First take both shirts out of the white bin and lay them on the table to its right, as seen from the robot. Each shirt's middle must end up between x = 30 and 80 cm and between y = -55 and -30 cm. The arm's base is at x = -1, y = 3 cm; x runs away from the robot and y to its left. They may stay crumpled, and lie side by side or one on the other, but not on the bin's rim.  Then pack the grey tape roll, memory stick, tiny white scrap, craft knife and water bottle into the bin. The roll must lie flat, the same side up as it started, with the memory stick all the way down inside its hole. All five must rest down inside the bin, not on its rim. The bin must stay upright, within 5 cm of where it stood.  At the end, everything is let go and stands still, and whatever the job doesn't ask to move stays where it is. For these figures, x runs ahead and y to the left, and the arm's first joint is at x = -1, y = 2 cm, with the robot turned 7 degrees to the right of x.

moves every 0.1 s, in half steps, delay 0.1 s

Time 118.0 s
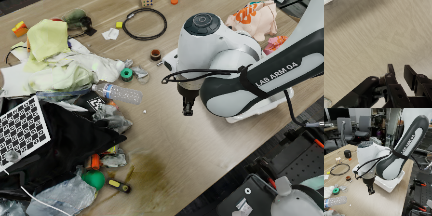C564 R513667329502600498493498400020e594525297

R445520453505512504500
R442520452505514504500
R437522446504516503500
R447520456504512503500
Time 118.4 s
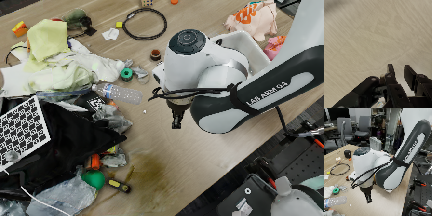C564 R505670319501600498487498401020e590528295

R443520453504512503500
R443522453505514502500
R437522446505516502500
R448520455505512502500
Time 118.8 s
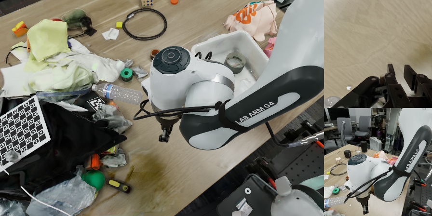C564 R497672310501600498480498402020e584531293

R445520453503512501500
R443520453503514501500
R436520448504516500500
R448516458504514500500
